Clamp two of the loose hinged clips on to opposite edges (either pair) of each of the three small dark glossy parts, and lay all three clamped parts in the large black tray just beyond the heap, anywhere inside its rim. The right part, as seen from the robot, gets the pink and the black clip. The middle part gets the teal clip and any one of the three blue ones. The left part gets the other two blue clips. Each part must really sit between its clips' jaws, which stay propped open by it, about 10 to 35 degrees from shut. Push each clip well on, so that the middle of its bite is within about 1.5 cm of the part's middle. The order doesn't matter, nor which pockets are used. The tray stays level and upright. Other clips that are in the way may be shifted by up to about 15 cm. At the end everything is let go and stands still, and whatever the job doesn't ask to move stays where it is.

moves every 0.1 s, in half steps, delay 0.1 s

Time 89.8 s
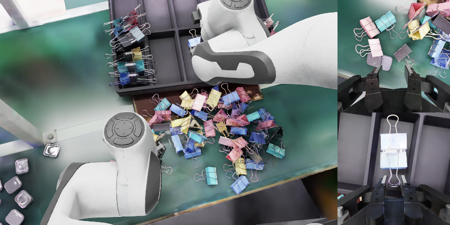C568 R529706381493598518595501531023e578583282 L486705292502600501575498566040e475568203

L543508522503444514500
L540516520504444512500
L535522519504444512500
L527530517505446511500
L520534514504450508500
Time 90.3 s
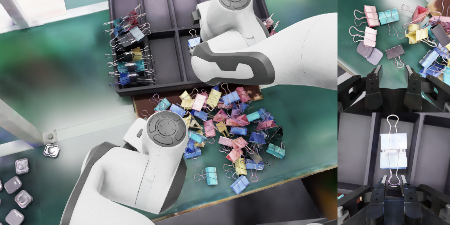C568 R529706381493598518595501530023e578583282 L495707295491600503550502587040e473568210

L515534510502458504500
L512532508502464501500
L511528505501470498500
L508526503498472499500
L500526500499476502500
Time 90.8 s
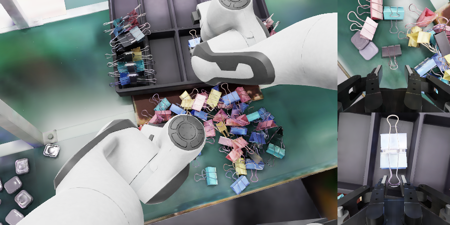C568 R529706381494598518595501530023e578583282 L498712297488599504531499595040e464569221

L498524499498478506500
L499520497502482508500
L501510498503486507500
L502502501504488505500e530500492
L499496502504490505500
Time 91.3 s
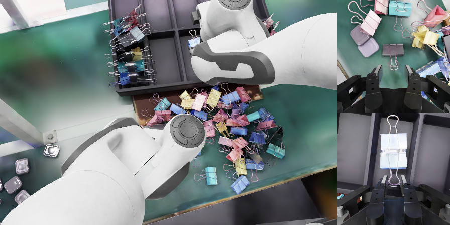C568 R529706381494598518595501530023e578583282 L499717296487599502523502597040e465571226

L495490504504492505500
L495488504503494502500
L495486504503494502500e496496488
L493486503e494496488
L493490500
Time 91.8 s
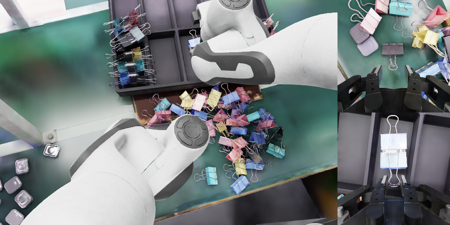C568 R529706381494598518595501530023e578583282 L499716297486599503521500598040e468571225

L493496495
L495500494
L495502489
L497504491
L498502492e492500502
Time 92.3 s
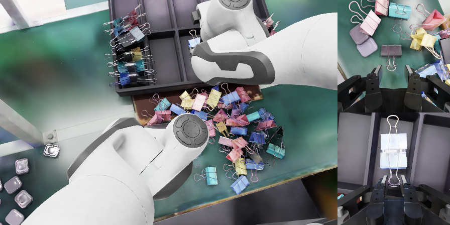C568 R529706381494598518595501530023e578583282 L498715297485599503520500598040e468571224

L498500496
hold
Le492500502
Le491500503
Le491500503
